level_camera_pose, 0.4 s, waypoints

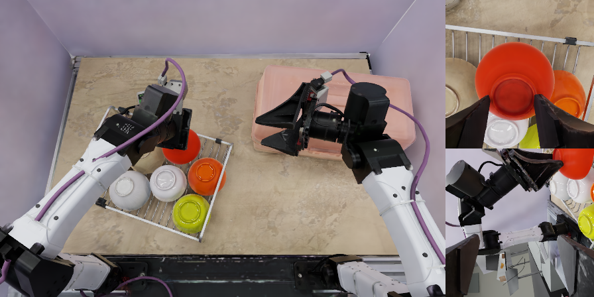R 86 529 235, -90 26 34, 23 96 -13, 86. L -134 663 275, 15 84 51, 98 -5 -20, 50. Camera 847, -1 94 34, 100 1 0
R521632309410526534523596487086 L467666319515584551598495480050

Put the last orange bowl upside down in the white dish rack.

R522630309410527535525596488088 L465667319509585552598500482033
